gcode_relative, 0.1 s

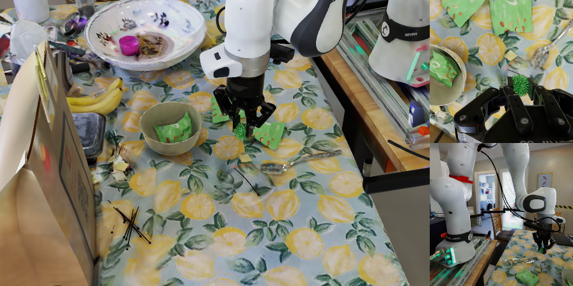R 436 117 121, 0 -1 -100, -68 74 -1, 27. Camera 762 1011 998, -20 -69 -70, -96 28 0

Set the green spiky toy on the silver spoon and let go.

G91 G1 X-7.5 Y5.4 Z-1.8 A-0.1 B0.3 C-2.1 S0.0
